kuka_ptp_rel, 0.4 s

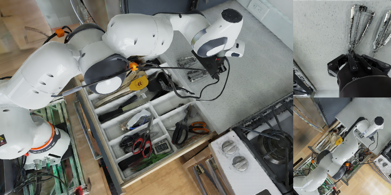R joints 4 54 -3 -61 3 125 -5, 815 25 19, 15 1 -99, -8 100 0, 10. Camera 299 -345 783, 18 41 -89, 92 -39 1

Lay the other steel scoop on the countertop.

GRIP(0.0)
